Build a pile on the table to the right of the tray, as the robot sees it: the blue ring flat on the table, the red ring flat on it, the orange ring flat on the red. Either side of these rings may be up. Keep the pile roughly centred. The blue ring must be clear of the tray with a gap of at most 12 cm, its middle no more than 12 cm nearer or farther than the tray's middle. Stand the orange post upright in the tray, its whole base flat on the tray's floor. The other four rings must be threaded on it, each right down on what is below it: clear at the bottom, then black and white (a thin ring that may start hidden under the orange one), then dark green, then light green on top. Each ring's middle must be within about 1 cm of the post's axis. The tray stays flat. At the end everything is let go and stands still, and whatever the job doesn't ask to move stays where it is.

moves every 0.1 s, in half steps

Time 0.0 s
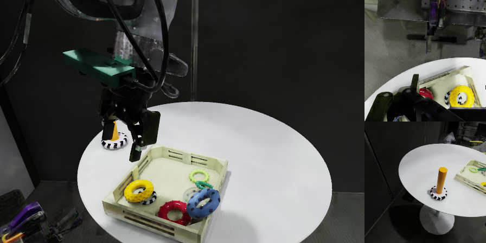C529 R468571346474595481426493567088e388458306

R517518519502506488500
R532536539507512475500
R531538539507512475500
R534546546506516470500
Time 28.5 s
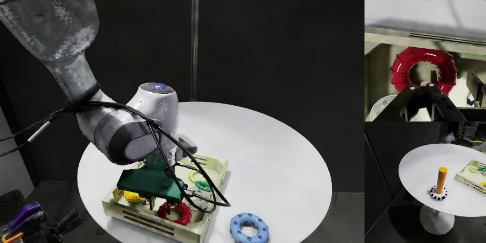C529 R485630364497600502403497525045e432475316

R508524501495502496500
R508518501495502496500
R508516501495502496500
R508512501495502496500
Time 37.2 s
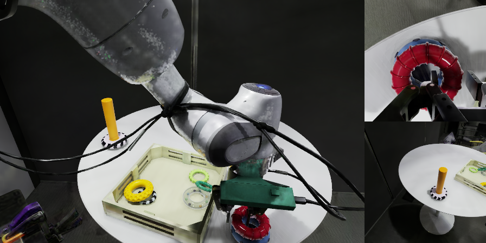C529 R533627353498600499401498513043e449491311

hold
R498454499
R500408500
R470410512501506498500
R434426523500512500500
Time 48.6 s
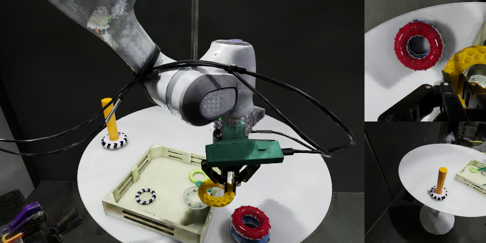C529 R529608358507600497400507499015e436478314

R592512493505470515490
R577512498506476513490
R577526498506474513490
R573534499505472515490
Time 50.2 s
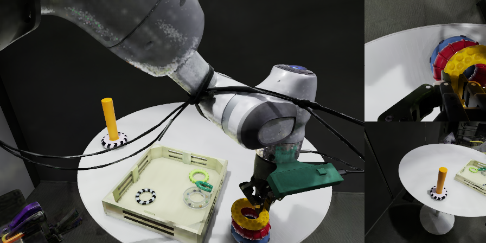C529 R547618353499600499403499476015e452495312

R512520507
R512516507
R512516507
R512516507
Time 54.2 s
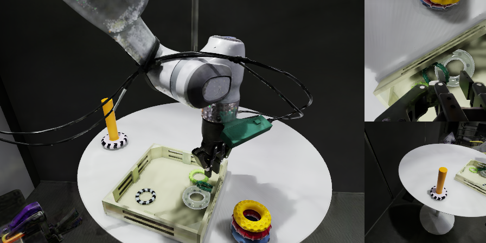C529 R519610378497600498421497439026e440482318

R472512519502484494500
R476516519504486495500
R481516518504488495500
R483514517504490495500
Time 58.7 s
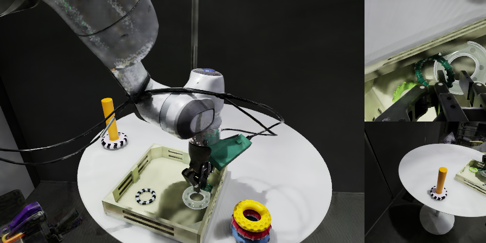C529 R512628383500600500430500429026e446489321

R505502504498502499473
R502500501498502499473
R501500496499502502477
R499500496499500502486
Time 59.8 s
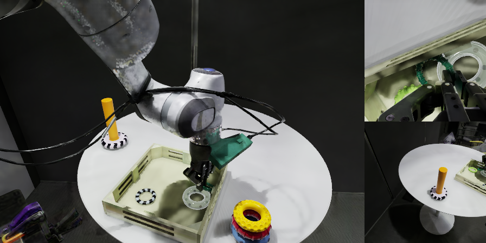C529 R513628383500600499429499429013e446489322

hold
hold
hold
R488458510
R477416522
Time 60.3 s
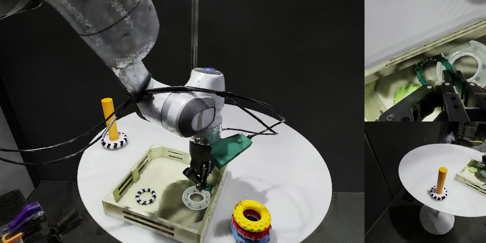C529 R512627384499600499429499429013e445488322

R460420524508488495490
R446436521515476488490
R427466508520466486490
R419490500525460484490
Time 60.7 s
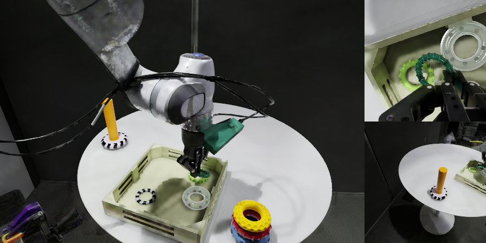C529 R507620389503600505437506423013e441483319

R416500497527458484490
R418500496530458483490
R422500497530456483490
R426502499530456483490
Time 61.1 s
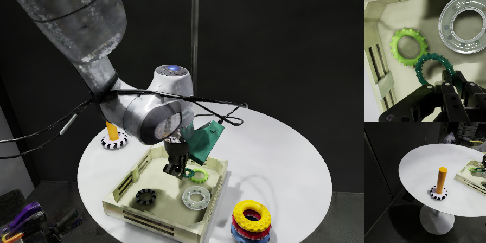C529 R496623390505598521454521414013e440481314

R439512499529456485490
R451520499528460487490
R466520505523468489490
R480524508518480492490
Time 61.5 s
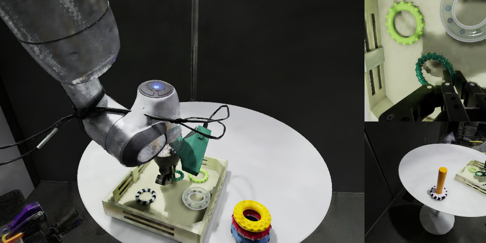C529 R490626388505595531470531410013e442483308

R488522510513488494490
R491520512508492495490
R495518509506494494490
R499516508505494493490
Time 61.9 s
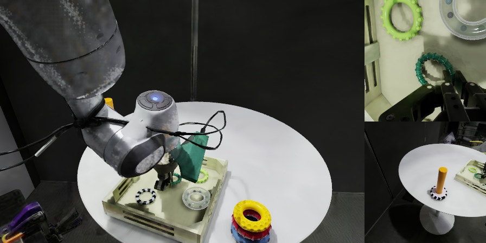C529 R489630389504594534472534410013e445486307

R501516509505496493490
R503516510505496493490
R505512510505496493490
R507506511505496493490
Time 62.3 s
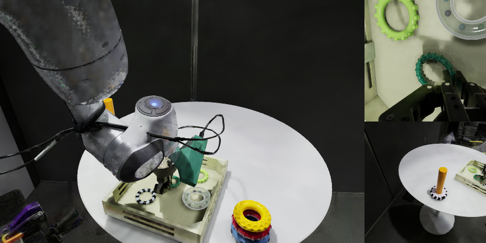C529 R488632389503594534472534410013e446487308

R507502509505496493490
R507498509505496493490
R505498508503496492490
R504498508502496494490
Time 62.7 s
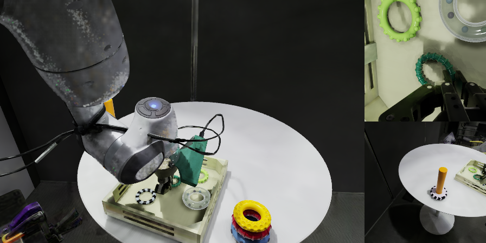C529 R489632389505593536474536410013e447488308

R501498504
hold
hold
hold
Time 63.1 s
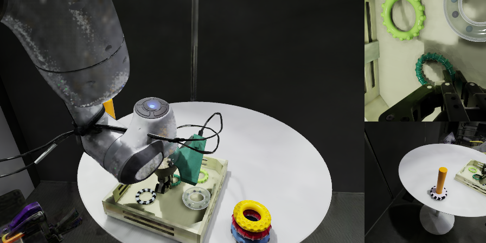C529 R489632390506593536475536410013e447488309

hold
hold
hold
R501498498500500500514
R501498498500500500511
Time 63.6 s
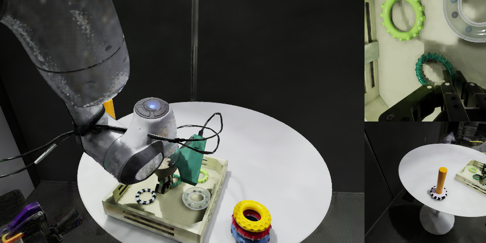C529 R489632390506593536475536410017e447488309

R501498498500500500511
hold
hold
R501498498
R497460484
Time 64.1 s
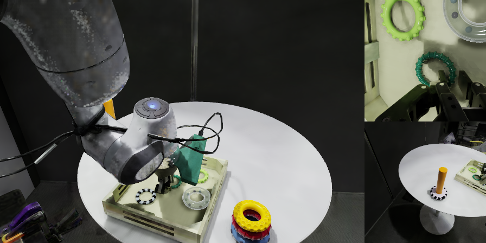C529 R489632390506593536475537410024e446487309

R495424468
R505426462488510491500
R514446456476518483500
R513470464468522478540
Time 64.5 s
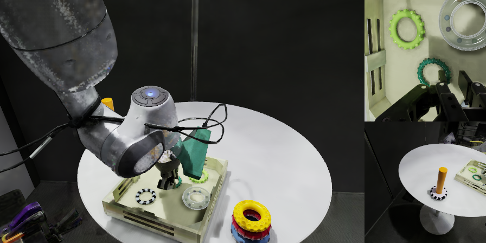C529 R493625385512594533474534410025e441482308

R507474488475520480540
R506470500478522479540
R508472496485520484540
R514480486483522483540
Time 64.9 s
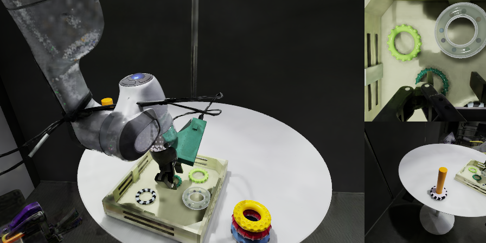C529 R496622384523595520470526408058e431476326

R510484489486520486534
R519486490481524482525
R527486491476528478516
R538488488469532474507
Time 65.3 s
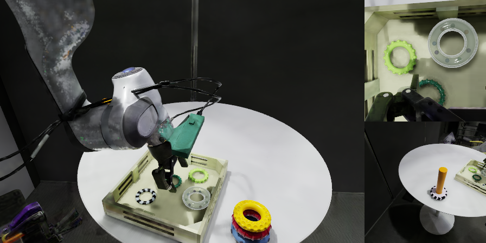C529 R498620382533594507464520409088e422475337

R544490490465534473500
R550494492463534472500
R541502493473526480500
R542510490473524480500
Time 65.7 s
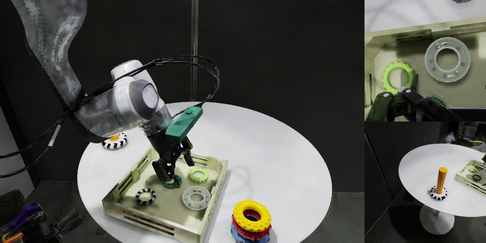C529 R503618381543589488454511412088e414476348

R542516485475524482500
R540516485475524482500
R532514493482518485500
R525516496484516486500
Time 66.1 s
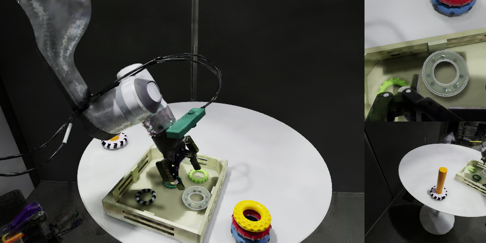C529 R507619379547585476448505415088e413479354

R519518494481516487500
R517520494479518486500
R516522497479518486500
R513522498483518488500
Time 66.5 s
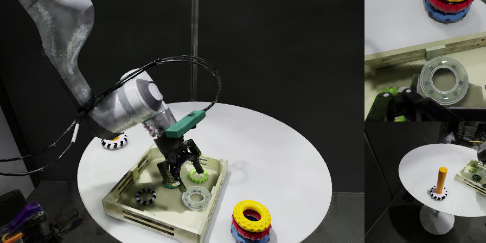C529 R508621378550580466444500417088e412483358

R510518502489514490500
R506514500494512494500
R502510501498510495500
R501506498498510495500
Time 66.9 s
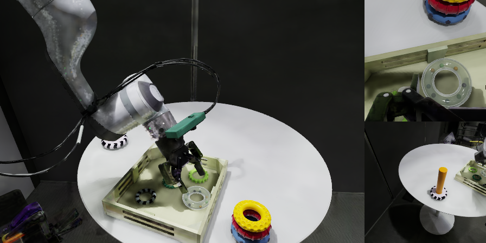C529 R509622378551577463442499418088e412486361

R501504498497510497500
R501504498497508497500
R499504502499508497500
R497506501
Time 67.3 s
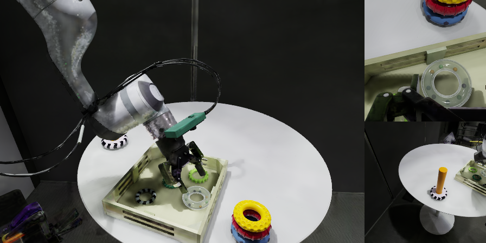C529 R510623378551576461440499420088e412486362

R497504501
hold
hold
hold
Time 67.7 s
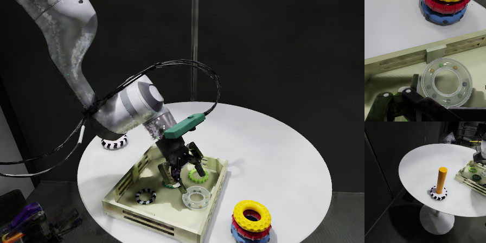C529 R509623378551576460439499421088e411487363

hold
R504518495
R506532494
R509544493
R512548496
R513546500
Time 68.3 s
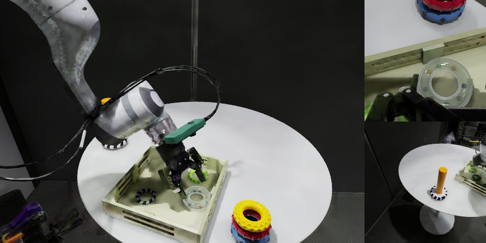C529 R510627376551575458438498422088e412490365

R512542502
R511536504506496502500
R511532504506496502500
R509530505506496502500
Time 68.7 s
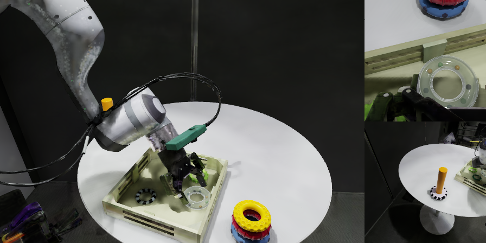C529 R511631376551575458438498422088e413493367

R509524505506498502500
R507522505506498502500
R506520506506498502500
R504518506506498502500
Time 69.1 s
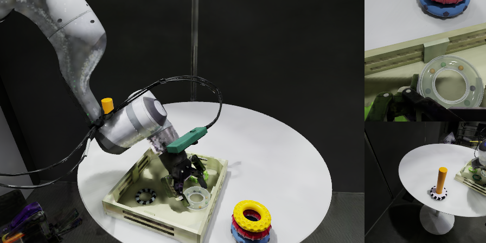C529 R511633375551574457438498422088e414495368

R504516508508498503500
R502514507508496503500
R502514507508496503500
R502512505505498504500
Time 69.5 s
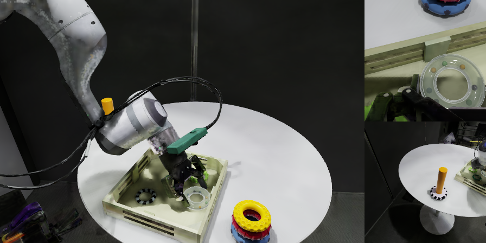C529 R511634376551575458438498422088e414495368

R503512503505498504500
R501510503505498504460
R501508503503498503460
R499504502502496501460
